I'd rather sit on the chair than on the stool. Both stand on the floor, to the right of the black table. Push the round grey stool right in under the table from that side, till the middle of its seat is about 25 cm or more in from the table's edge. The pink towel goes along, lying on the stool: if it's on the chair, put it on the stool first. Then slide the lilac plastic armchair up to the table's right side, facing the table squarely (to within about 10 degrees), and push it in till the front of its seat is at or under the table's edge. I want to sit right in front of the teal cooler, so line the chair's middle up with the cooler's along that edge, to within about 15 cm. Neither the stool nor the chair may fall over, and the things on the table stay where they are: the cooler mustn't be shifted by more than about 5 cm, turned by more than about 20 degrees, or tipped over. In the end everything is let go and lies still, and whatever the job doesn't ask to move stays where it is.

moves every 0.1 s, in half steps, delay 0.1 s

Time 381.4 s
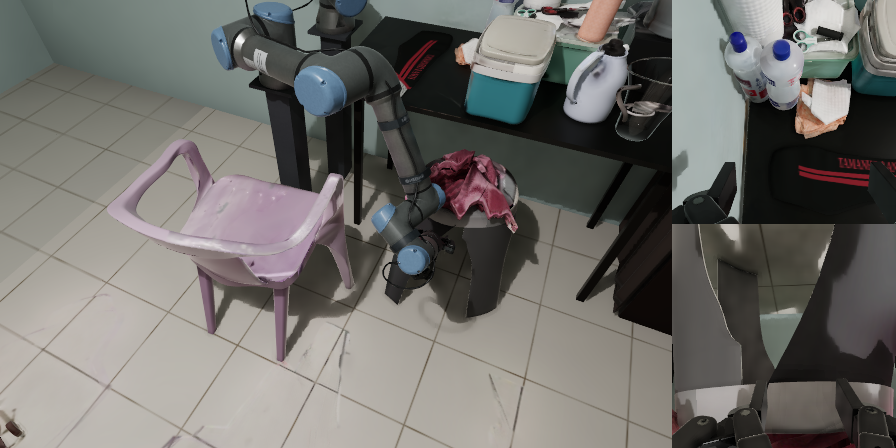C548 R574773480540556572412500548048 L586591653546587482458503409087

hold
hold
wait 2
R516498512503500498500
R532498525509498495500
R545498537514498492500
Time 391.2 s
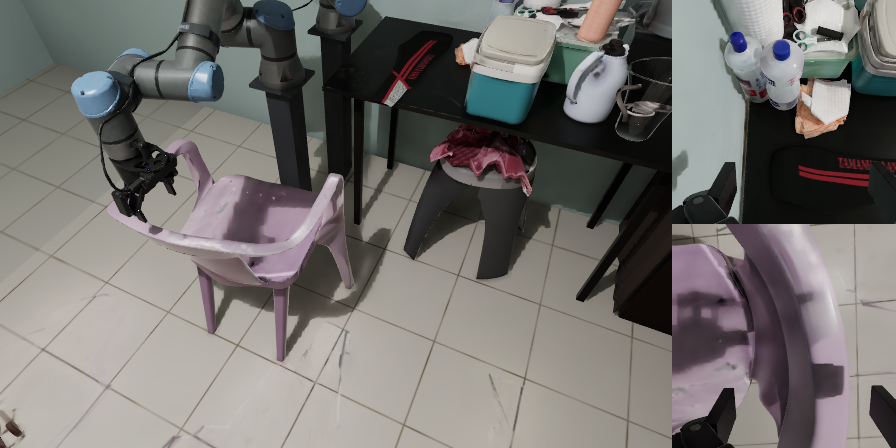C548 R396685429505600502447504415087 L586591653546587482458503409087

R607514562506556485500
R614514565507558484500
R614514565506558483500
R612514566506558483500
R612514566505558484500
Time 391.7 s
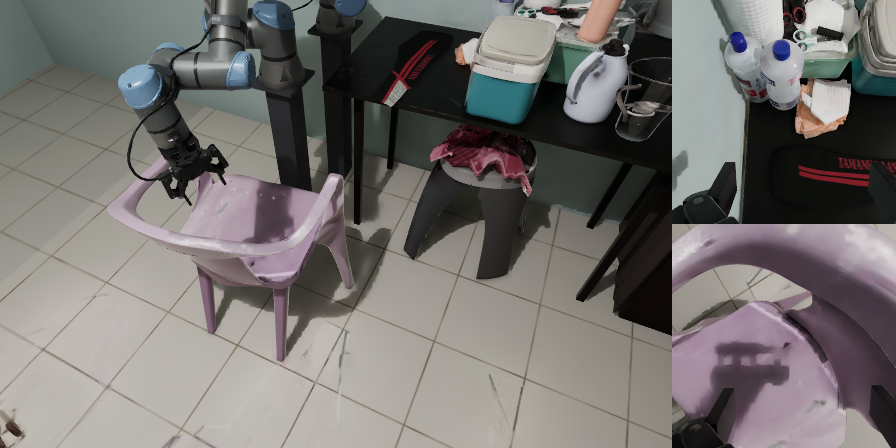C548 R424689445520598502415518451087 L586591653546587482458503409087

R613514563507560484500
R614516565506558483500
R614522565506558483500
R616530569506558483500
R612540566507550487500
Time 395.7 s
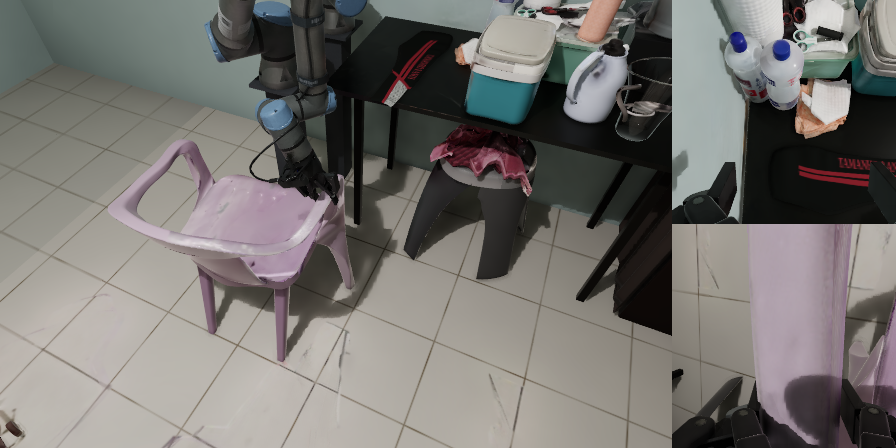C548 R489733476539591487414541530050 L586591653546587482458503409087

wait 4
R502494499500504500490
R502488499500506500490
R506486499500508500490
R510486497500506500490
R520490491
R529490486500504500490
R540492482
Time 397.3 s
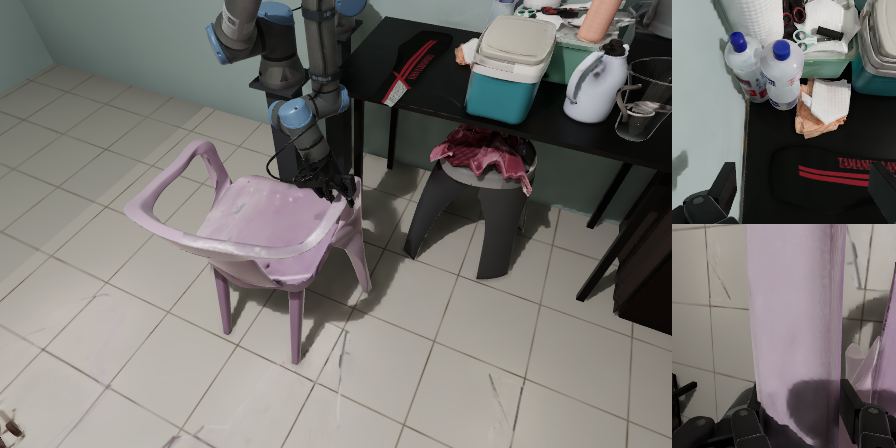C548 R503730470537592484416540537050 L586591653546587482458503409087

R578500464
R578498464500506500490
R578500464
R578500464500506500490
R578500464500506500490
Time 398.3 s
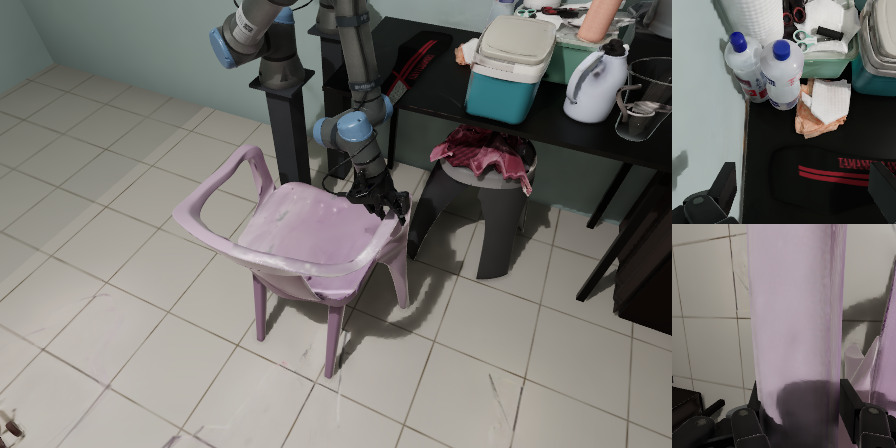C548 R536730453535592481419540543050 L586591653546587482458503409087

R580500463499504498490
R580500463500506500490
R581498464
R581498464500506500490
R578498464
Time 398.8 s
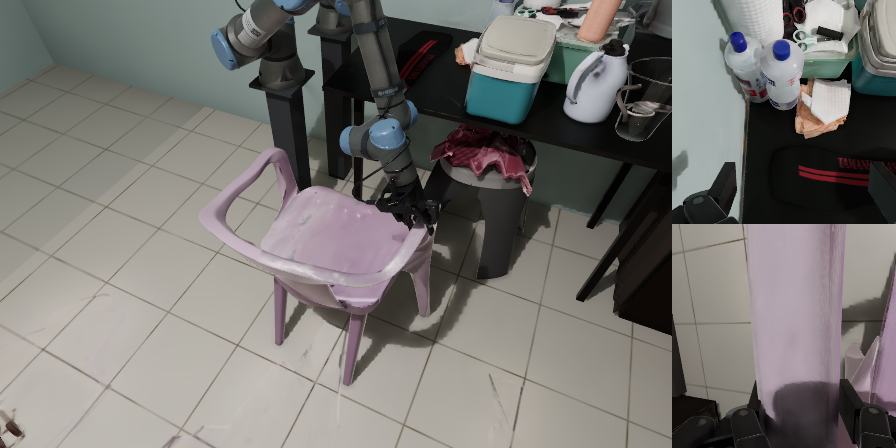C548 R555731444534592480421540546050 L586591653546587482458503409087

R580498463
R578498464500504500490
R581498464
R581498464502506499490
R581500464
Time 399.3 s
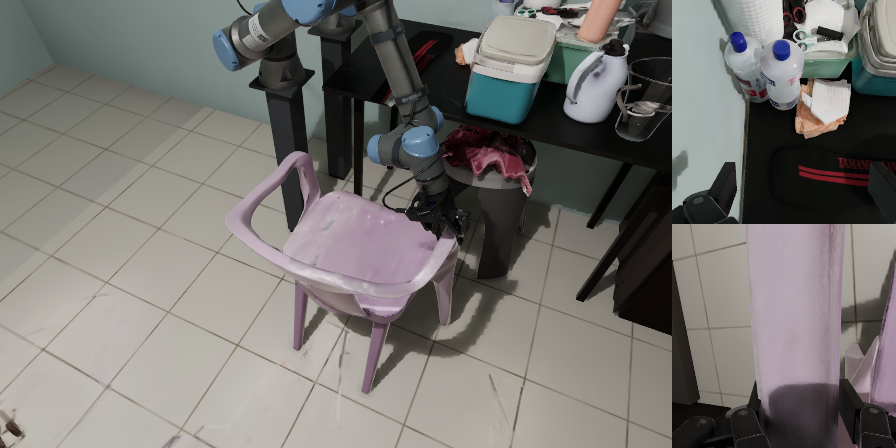C548 R573731435534592479422540548050 L586591653546587482458503409087

R581498464499504498490
R579498465
R580496463499504498490
R580498463
R581498464500504500490
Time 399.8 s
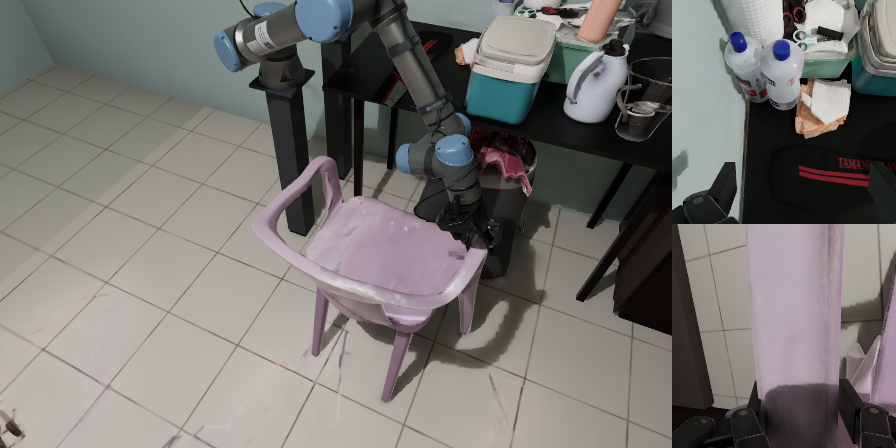C548 R589731428534591478423541550050 L586591653546587482458503409087

R581498464
R579496465500504500490
R576498465
R566498470
R559498474
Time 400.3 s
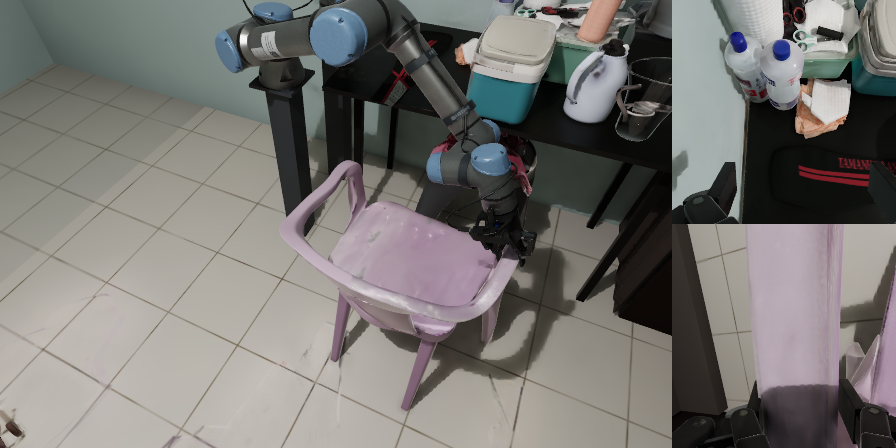C548 R606731419533592477424540552050 L586591653546587482458503409087

R548498480
R547498481499502498490
R540500482
R542500481
R534502488
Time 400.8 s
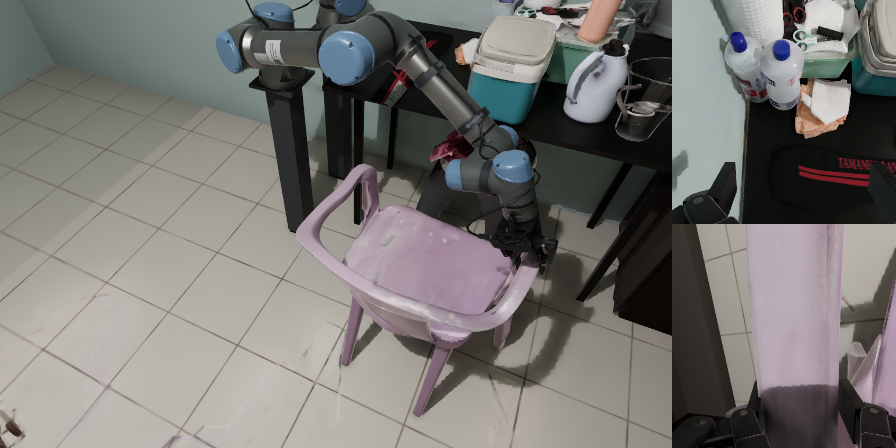C548 R616732415533591477425540552050 L586591653546587482458503409087

R526504490
R516508496
R511512496
R505510502
R502510503
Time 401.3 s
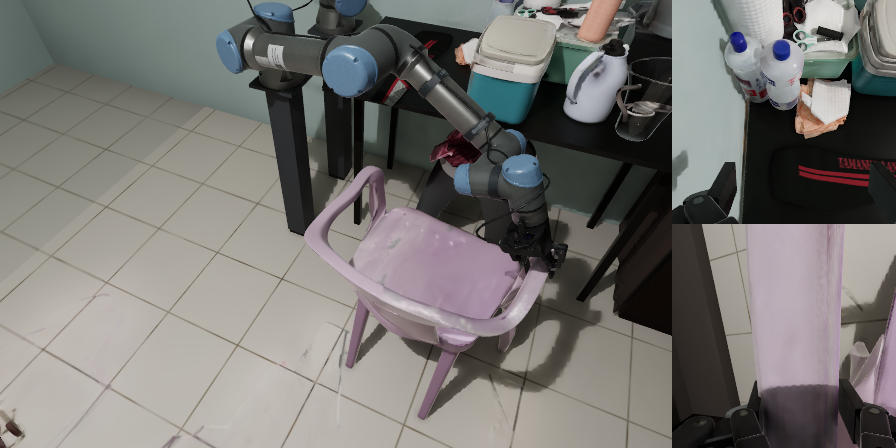C548 R621733412534591476425542552050 L586591653546587482458503409087

R499510507
R499508507
R499508507
R499508507
R498510505
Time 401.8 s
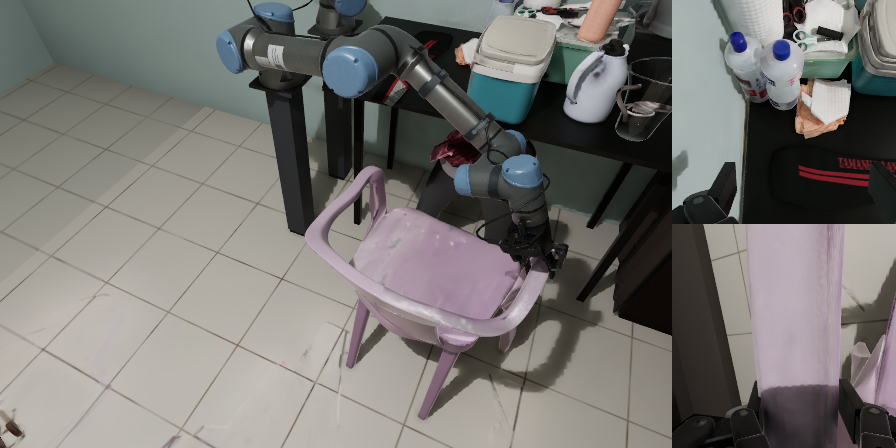C548 R621733412534591476426542552050 L586591653546587482458503409087

R498510505
R499508507502500503537
R499508507502502503537
R499510507501500502537
R499506503502500499531
R499504503502500499519
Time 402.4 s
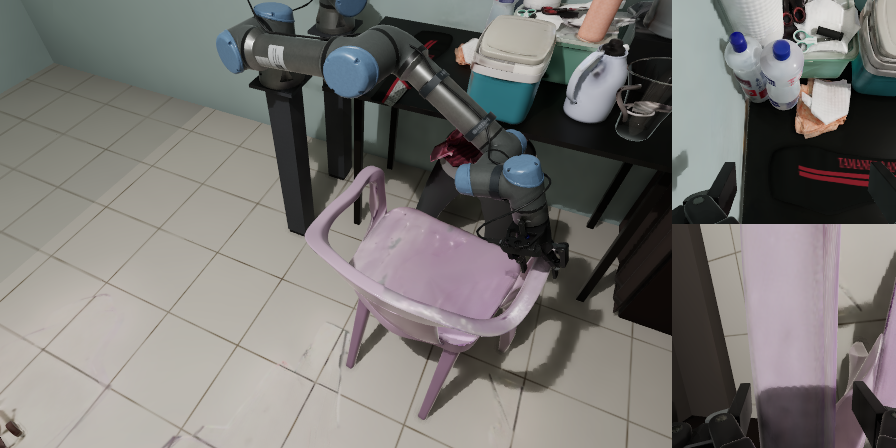C548 R621734413534591476425541552081 L586591653546587482458503409087

R499502498501502502507
R500500500
hold
hold
R502494499
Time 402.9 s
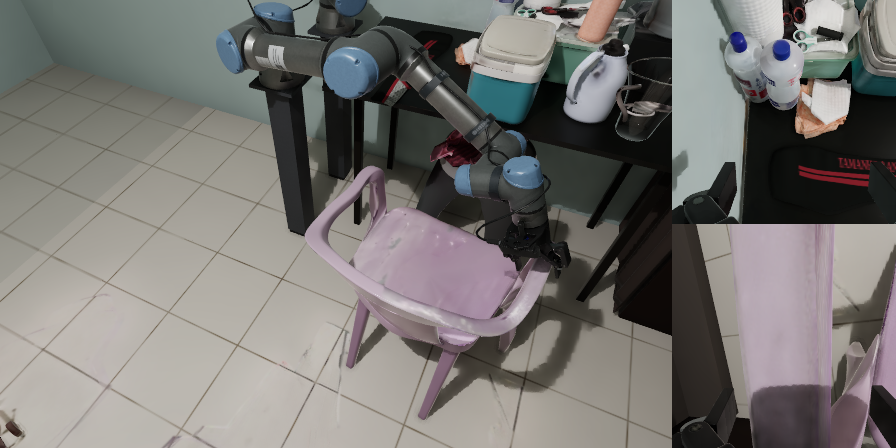C548 R621735413532592477425540553087 L586591653546587482458503409087

R502496499
R502496499
hold
R495484503
R489468509
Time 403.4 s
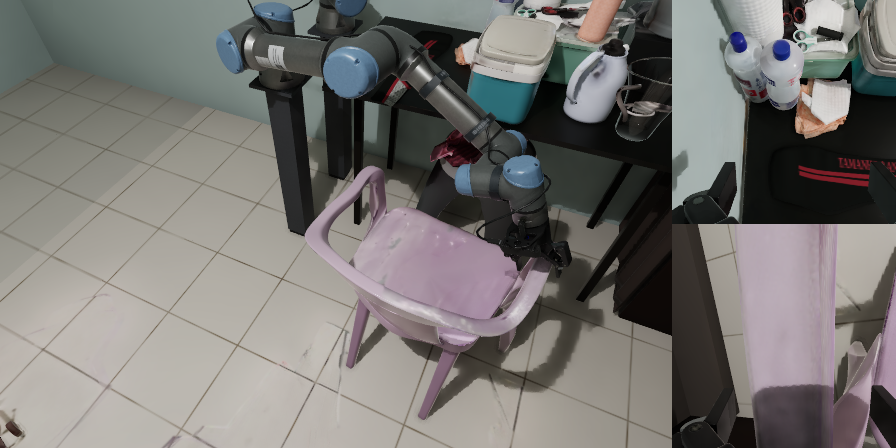C548 R621734413533592476425540553087 L586591653546587482458503409087

R478440514
R470426516
R454414512499490503500
R439414502500482504500
R414418486499466510500
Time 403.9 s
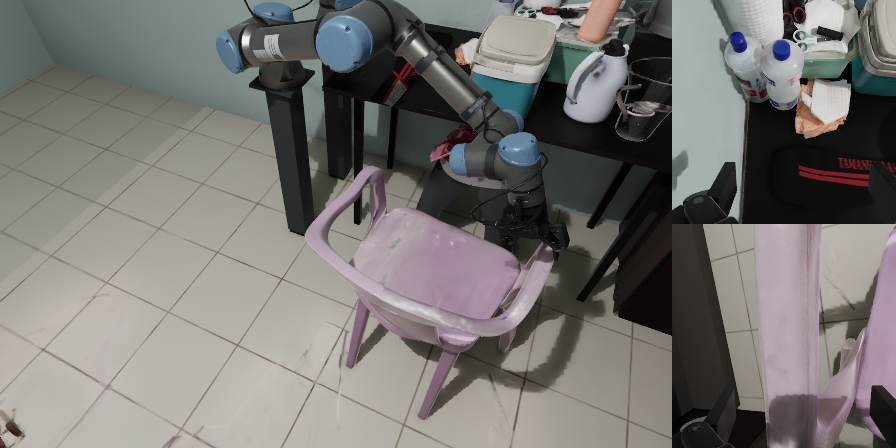C548 R614719416533592477423540550087 L586591653546587482458503409087

R397422475498456513500
R386424467497448515500
R386424467498450517500
R385426465498450517500
R383428466498450517500
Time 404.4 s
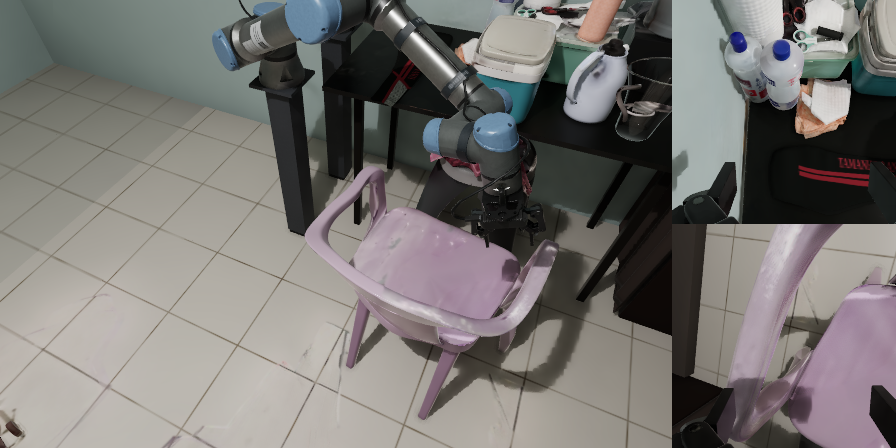C548 R591701410529595487407531519087 L586591653546587482458503409087

R381432463499448514500
R378438462497448515500
R378454462499450514500
R378464465497452515500
R377476463499452514500
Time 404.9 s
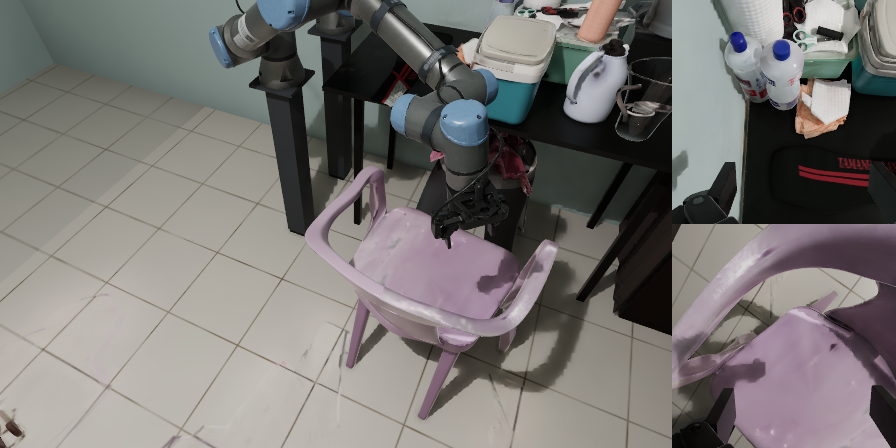C548 R564688402520598496404519479087 L586591653546587482458503409087

R376482461497452515500
R375490460499454514500
R376496461499456514500
R376496461499456514500
R377500463499454514500
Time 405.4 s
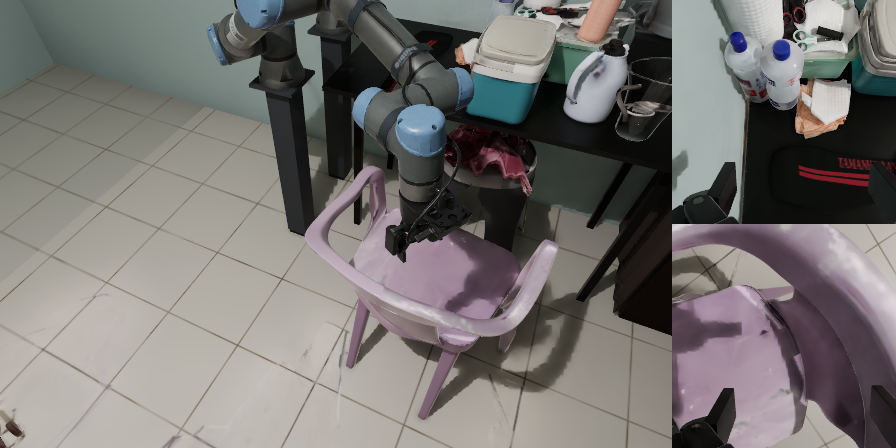C548 R535684393510600500417508445087 L586591653546587482458503409087

R386500467498458513500
R399500471500464512500
R427502479499474510500
R447500483499482507500
R473506492499490503500
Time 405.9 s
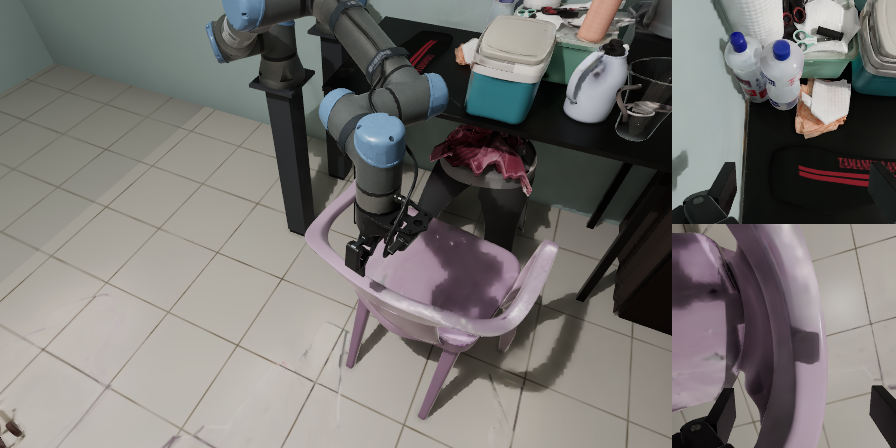C548 R513683386500600500437500423087 L586591653546587482458503409087

R486502496
R496504500
hold
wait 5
R502520503
R506538506
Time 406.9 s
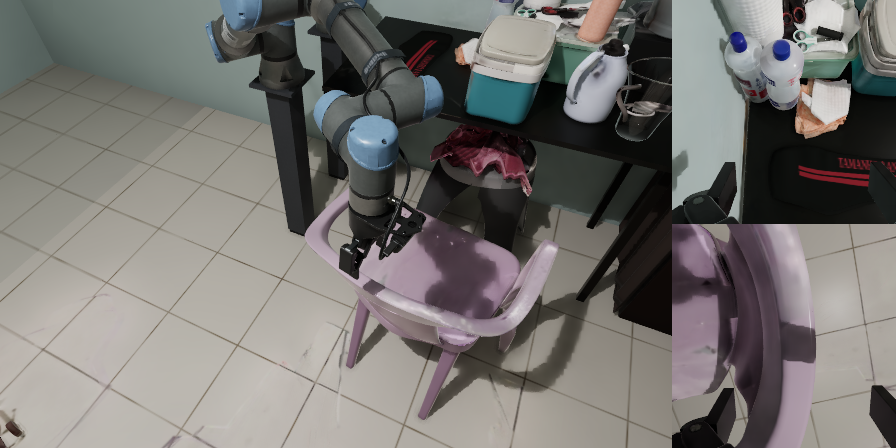C548 R511683386500600500438500421087 L586591653546587482458503409087

R507558508
R509568509
R507568508
R506560506
R502556503
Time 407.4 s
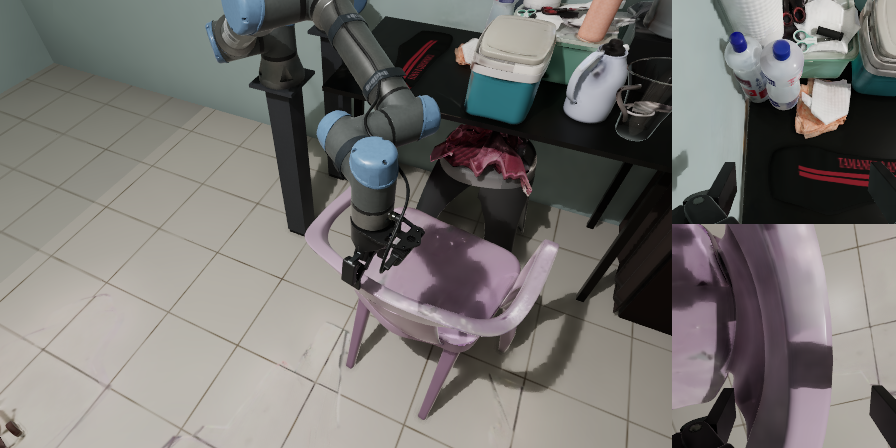C548 R512695387500600499438500421087 L586591653546587482458503409087

R501556502
R501548502
R501542502
R501526502
R501516502
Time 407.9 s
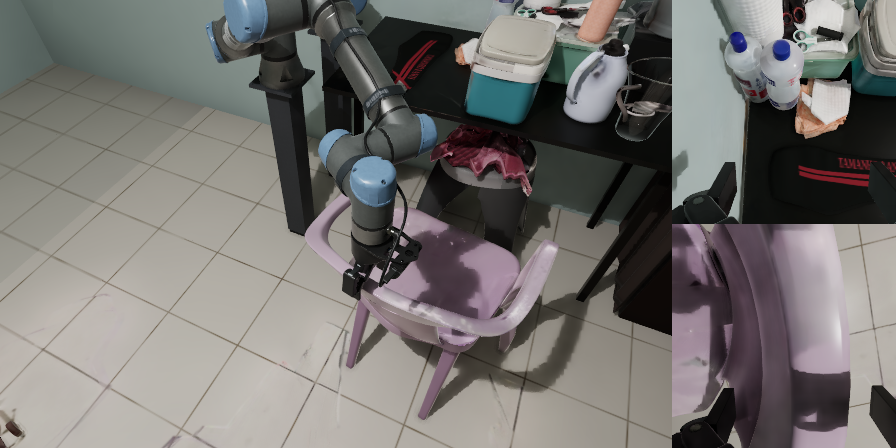C548 R512705387500600500438500421087 L586591653546587482458503409087

R501506502
R501506502
R501506502
R501506502
R501504502
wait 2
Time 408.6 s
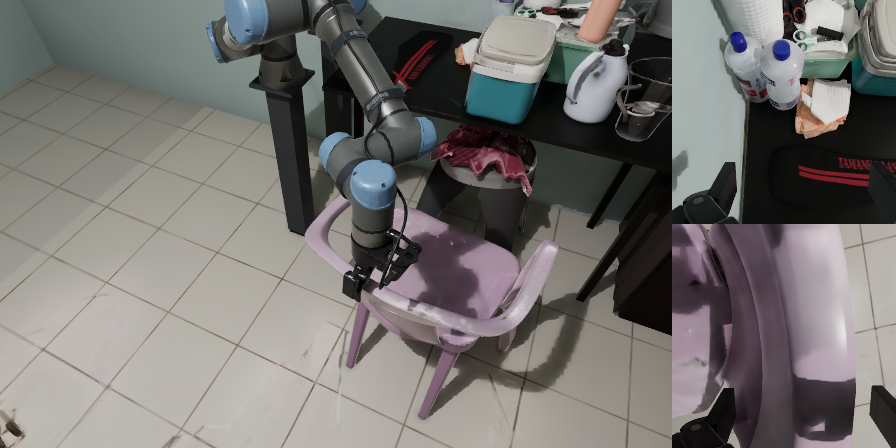C548 R512706387500600500438500421087 L586591653546587482458503409087

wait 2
R500500500500500500464
R500500500500500500464
R500500500500500500465
R500500500500500500480
R500500500500500500495
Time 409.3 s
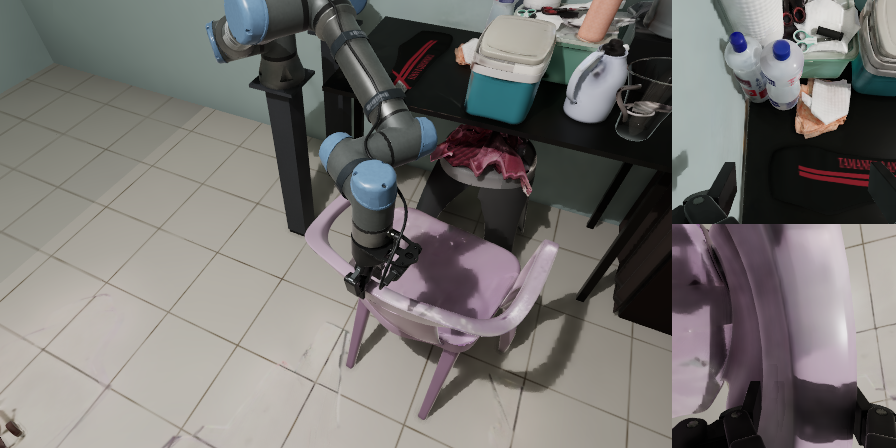C548 R512706387500600500438500421054 L586591653546587482458503409087

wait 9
R510500501500498500500
R520500503500496500500
R538500502502494499500
R548500503502492499500
R557500505500490500500
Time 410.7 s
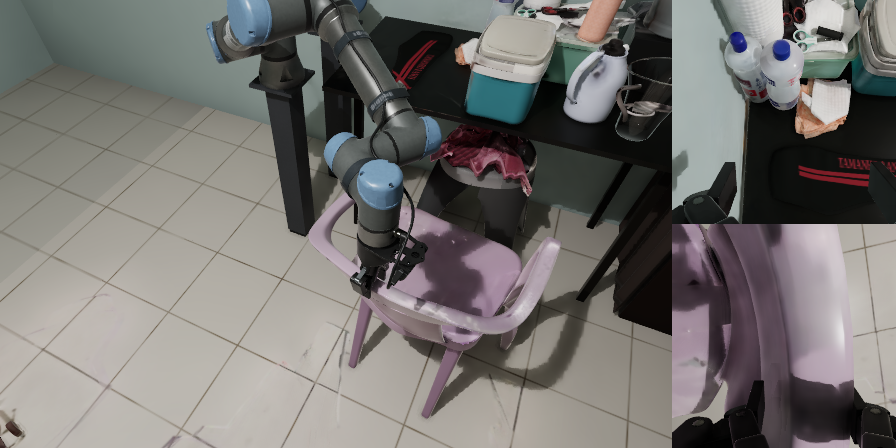C548 R516706387500600500440500420052 L586591653546587482458503409087

R561500507500490500500
R565500510500490500500
R566500512500490500500
R566500516500490500500
R565502519500490500500
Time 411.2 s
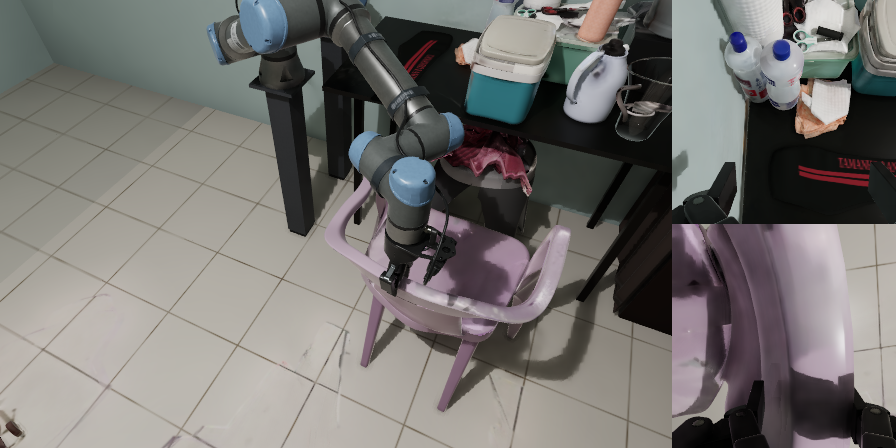C548 R531706389500600500447500415052 L586591653546587482458503409087

R563500522502490499500
R562500525500490500500
R561500528500492500500
R560500533500494500500
R557498537500494500500
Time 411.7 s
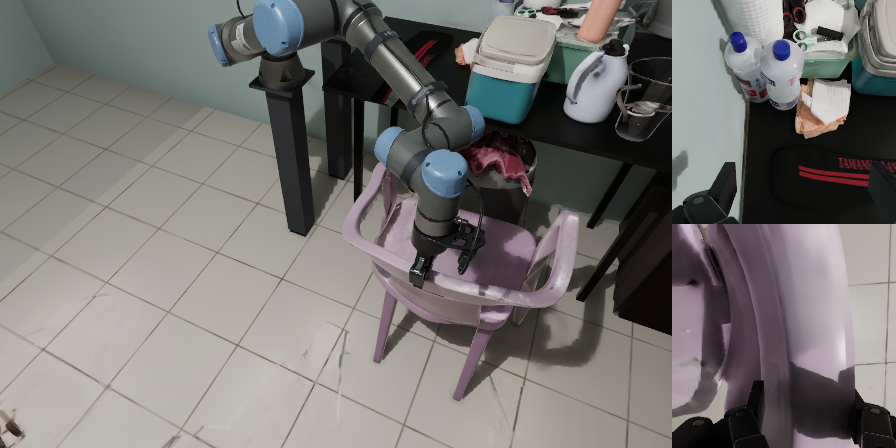C548 R545707395500600500452500412052 L586591653546587482458503409087

R556496540500494500500
R551496538500494500500
R545496539
R535496538
R530494534500498500500
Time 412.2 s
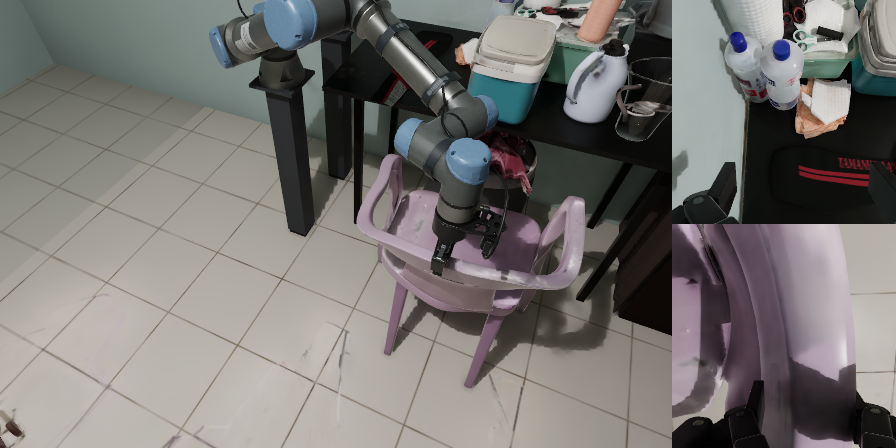C548 R555707404499600500455500411052 L586591653546587482458503409087

R526494531
R525494532
R521494534
R521494534
R519494535
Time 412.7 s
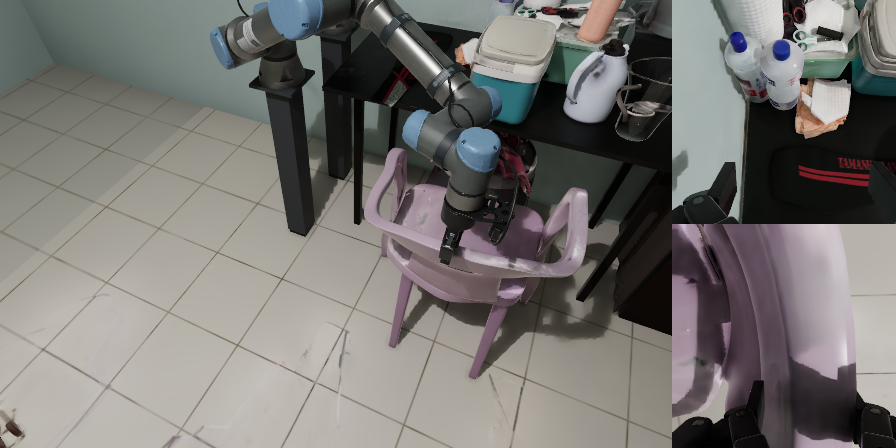C548 R560707411499600500456500410052 L586591653546587482458503409087

R519494535
R519496535
R520496537
R518498533
R516498528
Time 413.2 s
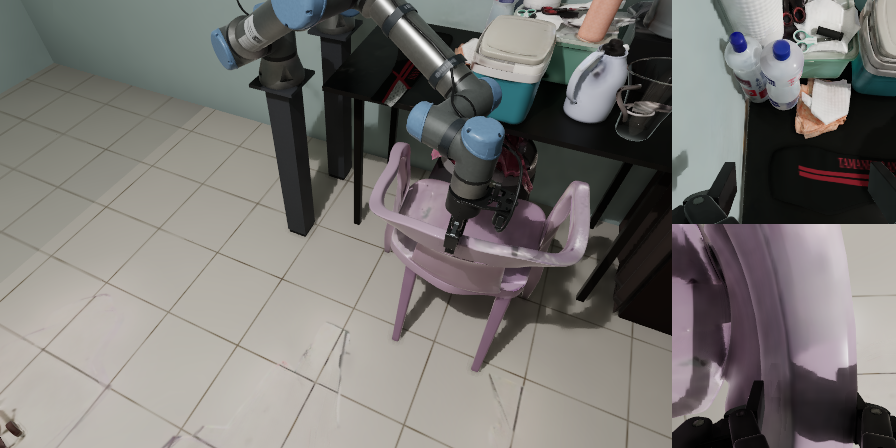C548 R563707418499600500456499410052 L586591653546587482458503409087

R509498516
R508496510
R505496504
R504496503
R504496503
R504496503
R504496503
R504496503
R504496503502498499536
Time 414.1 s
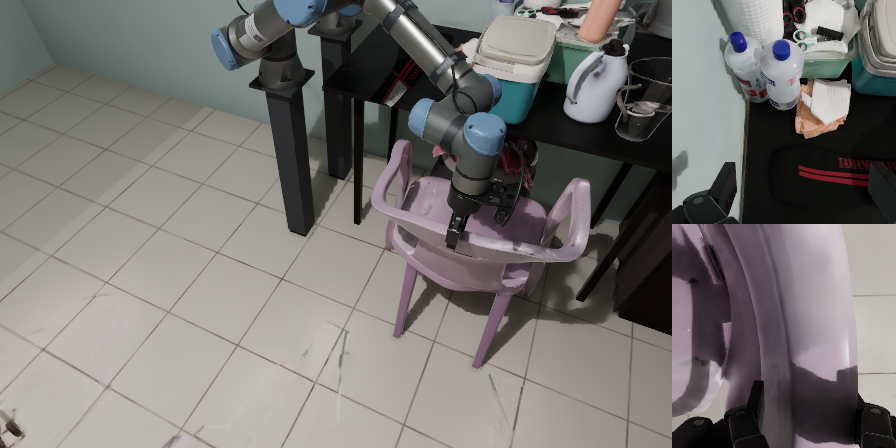C548 R564707420499600500456499410052 L586591653546587482458503409087

R504498503502498499536
R504498503500498500535
R502498499499500498523
R499498498499500498511
R499496498
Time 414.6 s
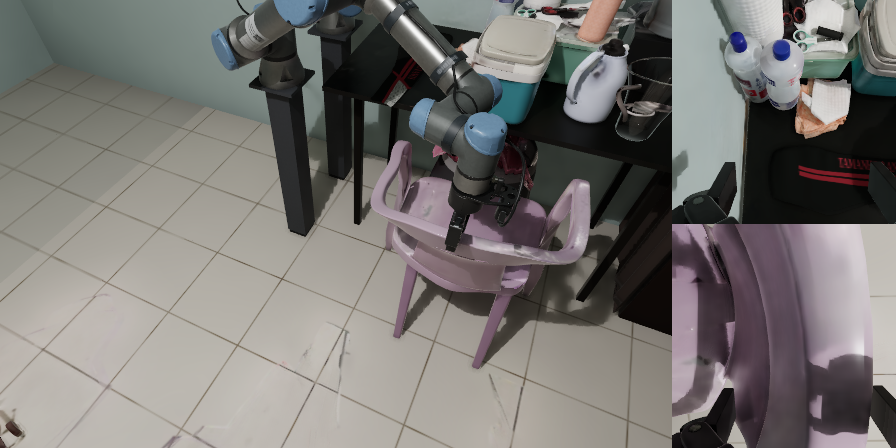C548 R565707421500600500457500410087 L586591653546587482458503409087

R499496498
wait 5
R500480500
R500460500
R497430499
R497414499
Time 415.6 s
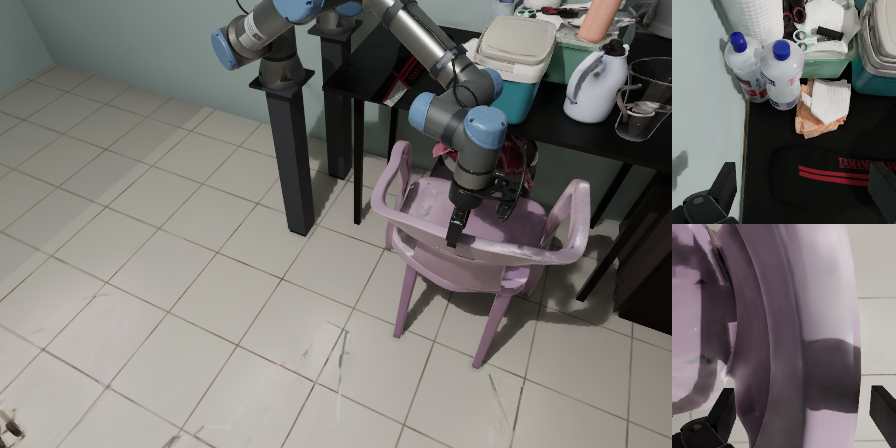C548 R565702421500600500457500410087 L586591653546587482458503409087

R490398490
R483394482
R469394469
R461396462
R459410463
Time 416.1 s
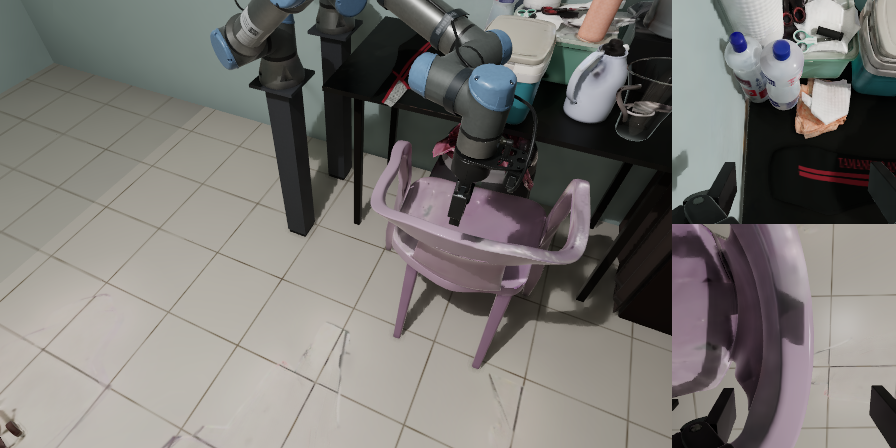C548 R560676416500600500457500410087 L586591653546587482458503409087

R465422467
R477448479
R483462482
R490488494
R495494496
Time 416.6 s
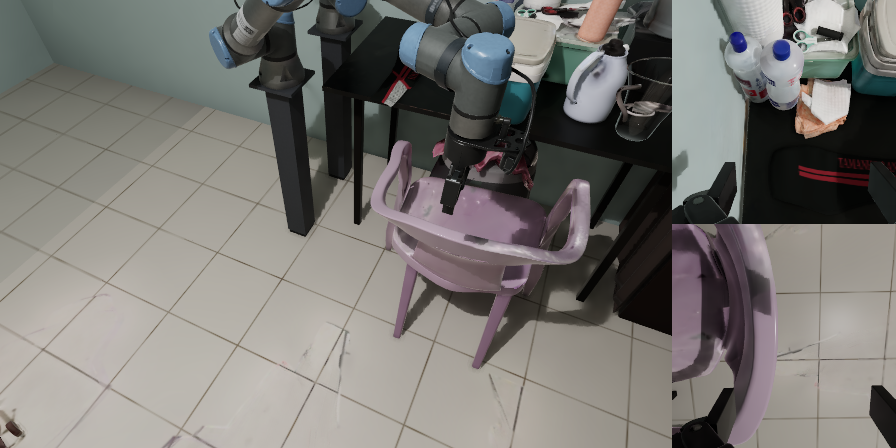C548 R555664410500600500457500410087 L586591653546587482458503409087

R499506503
hold
R501506502
hold
hold
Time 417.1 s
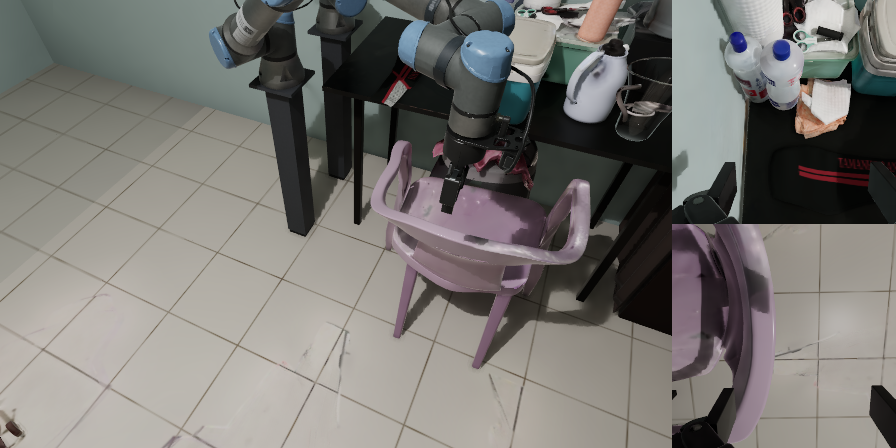C548 R554663410500600500457500410087 L586591653546587482458503409087

hold
hold
hold
hold
hold
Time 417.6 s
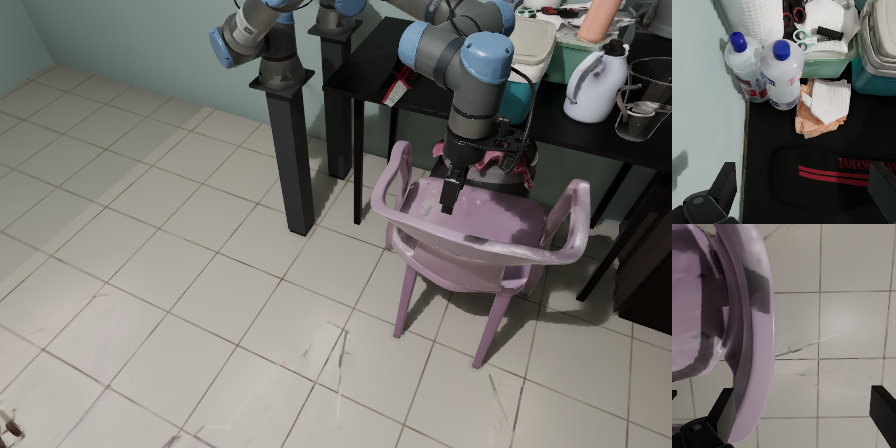C548 R554664410500600500457500410087 L586591653546587482458503409087

hold
hold
hold
hold
hold
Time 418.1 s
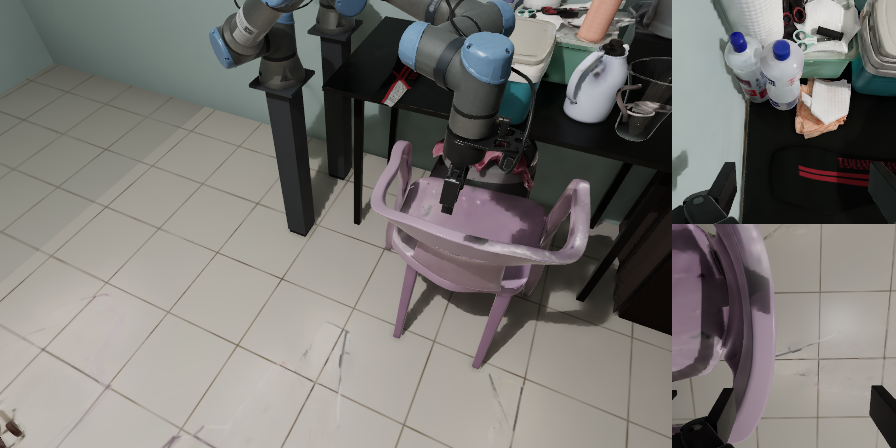C548 R554664410500600500457500410087 L586591653546587482458503409087

done
